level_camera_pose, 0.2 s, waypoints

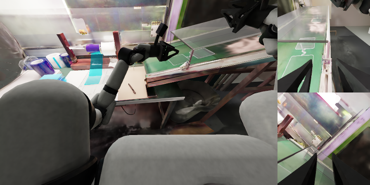R 357 26 489, -47 -14 87, 67 -70 24, 28. L 181 179 467, 98 4 18, 18 0 -98, 44. Base. Camera 547, -1 72 69, 100 1 0
R589506372453486587567430524028 L545545367598504518518500402044 B500500500

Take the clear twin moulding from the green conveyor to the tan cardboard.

R589506372454485587568430524028 L545545367598504517517500401045 B519507497
